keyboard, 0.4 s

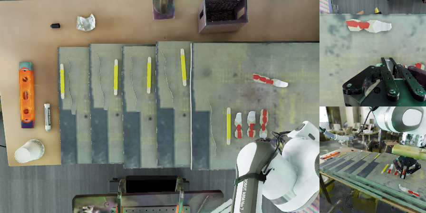R 356 920 -173, 0 100 -4, -100 0 0, 14. Camera 1046, 1 100 -6, 100 -1 0

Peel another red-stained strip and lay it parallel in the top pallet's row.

> x13
